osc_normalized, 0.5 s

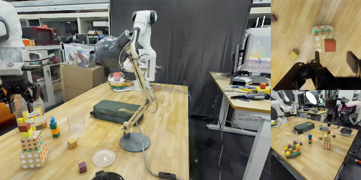R 401 127 231, -1 -2 -100, -59 81 -1, 52. Camera 145 -471 479, 83 46 -31, 49 -87 2

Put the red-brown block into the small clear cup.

[0.001, 0.000, -0.022, 0.004, 0.004, 0.020, -0.19]
